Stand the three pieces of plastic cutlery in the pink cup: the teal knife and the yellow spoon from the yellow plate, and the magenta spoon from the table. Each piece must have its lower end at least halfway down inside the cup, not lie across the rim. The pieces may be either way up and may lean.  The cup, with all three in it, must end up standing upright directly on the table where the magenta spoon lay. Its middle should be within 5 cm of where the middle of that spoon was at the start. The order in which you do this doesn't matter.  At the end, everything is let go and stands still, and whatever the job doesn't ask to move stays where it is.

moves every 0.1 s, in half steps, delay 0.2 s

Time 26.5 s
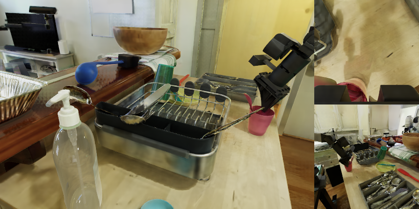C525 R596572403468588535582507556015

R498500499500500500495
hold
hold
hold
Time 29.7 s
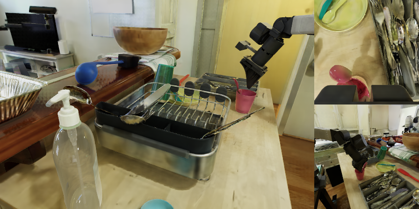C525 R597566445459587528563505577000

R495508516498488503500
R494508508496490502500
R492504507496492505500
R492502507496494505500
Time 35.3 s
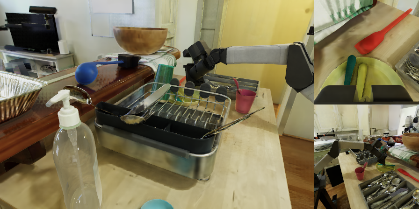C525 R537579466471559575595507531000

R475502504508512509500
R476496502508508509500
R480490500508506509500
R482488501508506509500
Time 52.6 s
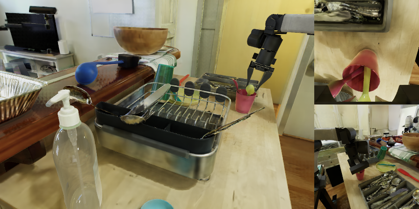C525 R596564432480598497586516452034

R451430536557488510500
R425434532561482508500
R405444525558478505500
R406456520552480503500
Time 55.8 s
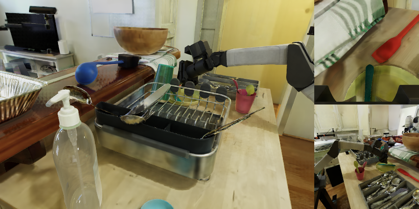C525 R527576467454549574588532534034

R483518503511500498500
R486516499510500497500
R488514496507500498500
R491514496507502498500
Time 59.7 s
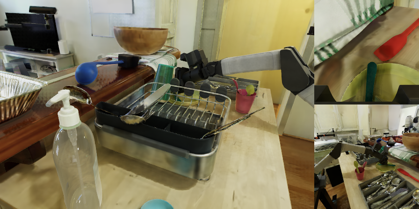C525 R524583467454547575589529536034

R501524498
R501524498
R503520500
R501512498
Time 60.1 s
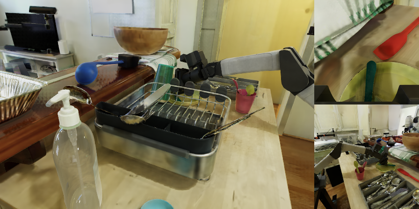C525 R524585467455548575589528536034

hold
hold
hold
R502502501498500499466
R502502501498500499466
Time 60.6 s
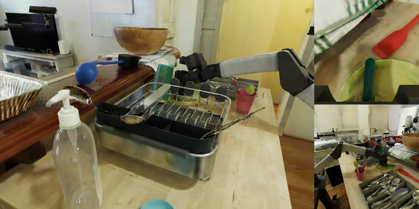C525 R524586467455549575589528536034

R500502500500500500481
R498502499500500500491
R498502499500500500491
R500502500500500500491
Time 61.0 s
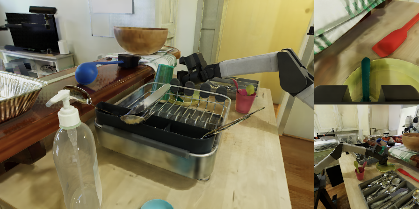C525 R525586467455549575589527535010

R500484500502500501491
R502468501504500505491
R504438498498500499491
R508408493495500494491
R526378492490508503491
R547376490486516509491
R581402487481522509491
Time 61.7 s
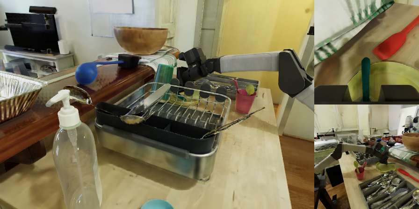C525 R524575467455549575589528535010

R604390497484526508491
R584384504493522512491
R588358512503522517491
R593354511504522515491
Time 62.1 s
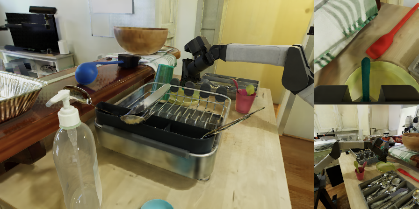C525 R535570467463558572593528524010

R610360506502524511491
R586386504502520511491
R596384504502520511491
R591394487496520512491
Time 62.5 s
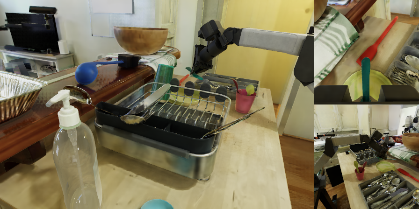C525 R547556469468557576594531515010

R593398474491520513491
R595394465488522516491
R570404469495516516491
R563408454489516522491
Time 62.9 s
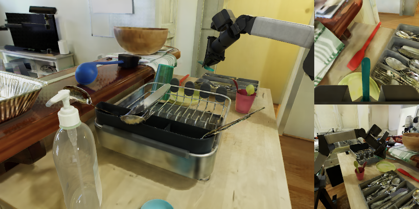C525 R559550469476562575595532504010

R562414439484516525491
R560428435481514523491
R558442424472514524491
R554456413467514528491
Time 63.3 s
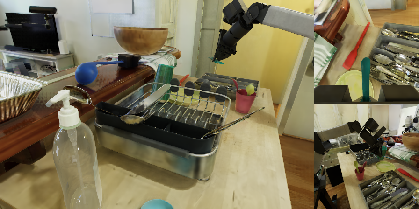C525 R568542464479566572593536494010

R541470424471512523491
R538476414467512525491
R535474412464514528491
R540478405460516530491
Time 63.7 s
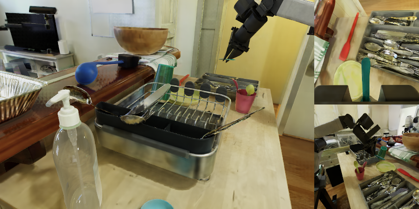C525 R575541455478575562590541482010

R541476404458520531491
R537474413459522532491
R533476418458524531491
R530482425456526530491
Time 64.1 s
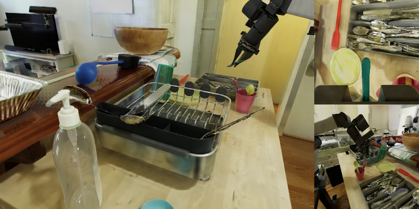C525 R581543444477585547584542465010

R528484431456528527491
R526486437457528525491
R523484442459528525491
R517478453472522522491
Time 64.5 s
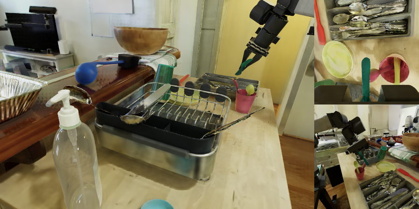C525 R586546436475592530574538445010

R514476461474522518491
R512474467477520518491
R512476469477522518491
R511476475484518515491
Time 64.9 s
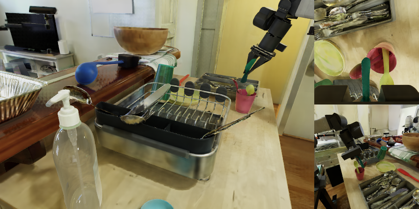C525 R589548432473595517566531432010

R511480475482518514491
R509480477482518514491
R512484477478520513491
R511484478482518511491
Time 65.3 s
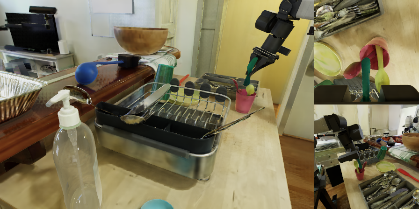C525 R590549431471595510560526424010

R506482482487514511491
R502482484493508510491
R499482487497506508491
R503482490500506507491
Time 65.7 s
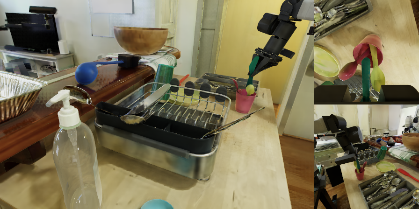C525 R592550429470595504555521419010

R502482491500506507491
R503482492502504507491
R501478496505502506491
R501480498506502505491
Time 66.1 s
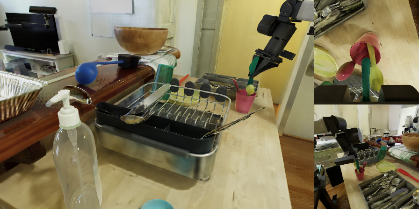C525 R592550428469595502553519418010

R499488502
R496498505
R498504506
R498504506
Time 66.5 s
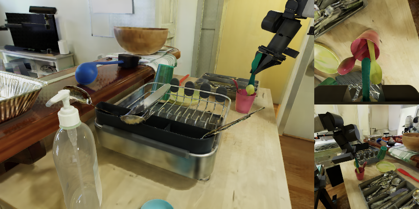C525 R592547427467594504552522417010

R498506506
R498506506
R499506504
R500504503
R499504502
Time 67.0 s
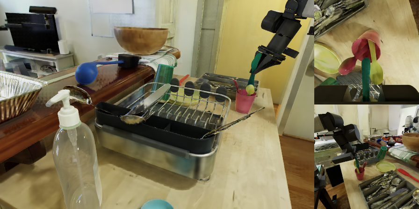C525 R592547428467594505552523418010

R500504500
R500504500
R500504500
R500504500
R500504500
hold
R500504500
R500504500
R499518514493500500491
R500534527488502499491
R501548533484502498491
R501548533484502498491
R500536527487502501491
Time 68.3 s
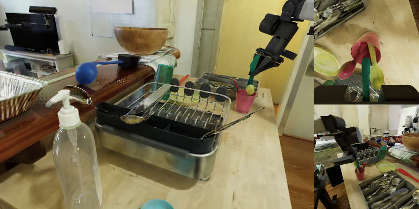C525 R593553430469595500551517416010

R497524520492500501491
R497508515
R495506514498500503491
R497504515498500503491
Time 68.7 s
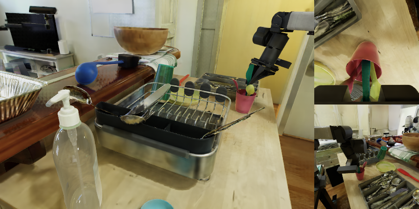C525 R593560433472596493550508414010

R495508516
R497504515
R495504514498500503491
R495504514
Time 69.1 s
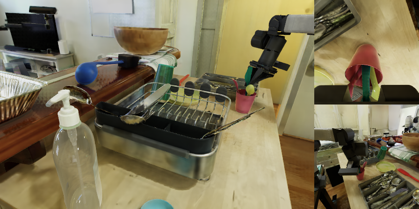C525 R593563434473596491550506413010

R497508515498500503491
R497510515496500502491
R497504515
R496498512
